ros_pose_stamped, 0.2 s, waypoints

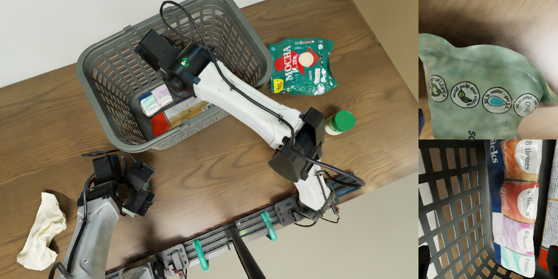R 477 1 182, 46 6 -89, -88 -9 -46, 85. L 225 241 26, 4 2 -100, -78 -62 -5, 105. Camera 157 25 776, 19 -9 -98, -36 -93 1
right_pose: {position: {x: 0.4771, y: 0.0013, z: 0.1815}, orientation: {x: -0.720, y: 0.651, z: -0.156, w: 0.180}}
right_gripper: {position: 0.0847}
left_pose: {position: {x: 0.2246, y: 0.2408, z: 0.0258}, orientation: {x: -0.900, y: 0.434, z: -0.012, w: 0.020}}
left_gripper: {position: 0.1048}

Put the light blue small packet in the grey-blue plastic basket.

right_pose: {position: {x: 0.4677, y: -0.0222, z: 0.2197}, orientation: {x: -0.722, y: 0.647, z: -0.158, w: 0.187}}
right_gripper: {position: 0.0860}
left_pose: {position: {x: 0.2245, y: 0.2438, z: 0.0184}, orientation: {x: -0.901, y: 0.433, z: -0.010, w: 0.018}}
left_gripper: {position: 0.1051}
